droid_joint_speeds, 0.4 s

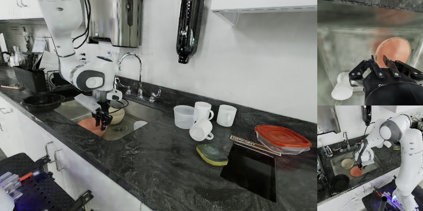R joints 9 20 8 -140 22 162 -5, 462 150 86, 0 17 -99, 2 99 17, 38. Camera 14 -457 493, 80 48 -36, 54 -84 8

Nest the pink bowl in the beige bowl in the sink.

[0.00, 0.01, 0.00, 0.00, 0.01, 0.00, -0.01, 0.60]
